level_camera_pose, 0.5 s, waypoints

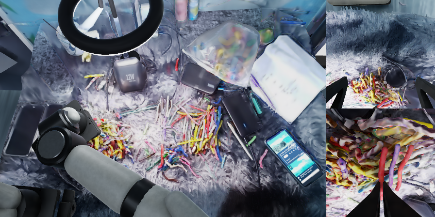R -220 610 201, 6 98 18, -58 -11 81, 3. L -253 529 10, 2 100 3, -100 2 8, 89. Camera 683, -4 92 39, 100 5 0
R445653300506598518442489581003 L437632252502600503400502508089

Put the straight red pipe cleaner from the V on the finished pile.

R445653300505598518441488580015 L437633252
